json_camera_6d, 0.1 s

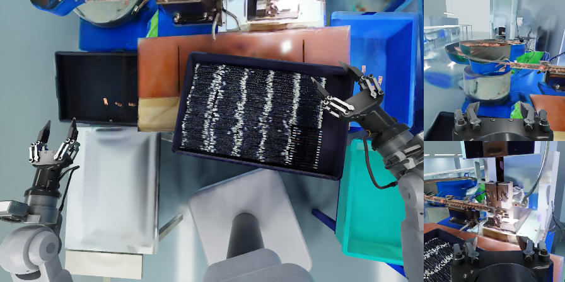R 258 -152 542, -45 -79 41, 86 -51 -3, 69. L -383 -46 622, -1 -93 38, 99 -7 -15, 69. Camera 711, -13 -8 -99
{"right": {"position": [0.258, -0.152, 0.542], "rotation": [-0.231, -0.342, -0.911, 0.862, -0.505, -0.029], "gripper": 0.069}, "left": {"position": [-0.383, -0.046, 0.622], "rotation": [-0.167, -0.372, -0.913, 0.986, -0.069, -0.152], "gripper": 0.069}}

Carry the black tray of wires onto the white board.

{"right": {"position": [0.274, -0.142, 0.553], "rotation": [-0.182, -0.409, -0.894, 0.907, -0.421, 0.008], "gripper": 0.043}, "left": {"position": [-0.341, -0.051, 0.630], "rotation": [-0.189, -0.412, -0.891, 0.981, -0.030, -0.194], "gripper": 0.043}}
